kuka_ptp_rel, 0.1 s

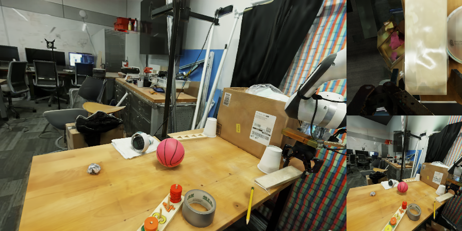R joints -21 18 -26 -128 23 136 35, 363 -360 29, 2 18 -98, 98 -17 -1, 70. Camera 131 433 418, 80 -53 -30, -52 -85 10

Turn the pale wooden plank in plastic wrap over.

PTP_REL {A1 -0.09, A2 0.00, A3 0.10, A4 0.02, A5 -0.03, A6 0.00, A7 0.03}
GRIP(69.6)
